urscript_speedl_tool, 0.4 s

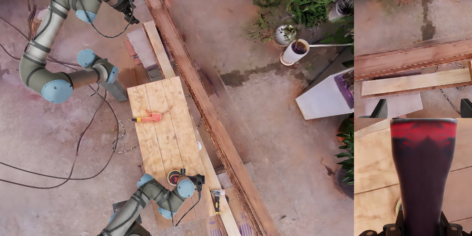R 34 1275 -150, -1 100 -1, 1 -1 -100, 42. L -220 1036 739, 45 88 12, 25 0 -97, 87. Camera 2148, 0 99 17, 100 0 0

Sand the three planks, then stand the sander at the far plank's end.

speedl(in_tool([0.006, -0.002, 0.030, 0.00, 0.00, 0.00]), a=5) # right
rq_move(249) # right
speedl(in_tool([0.000, 0.000, 0.000, 0.00, 0.00, 0.00]), a=5) # left
rq_move(1) # left
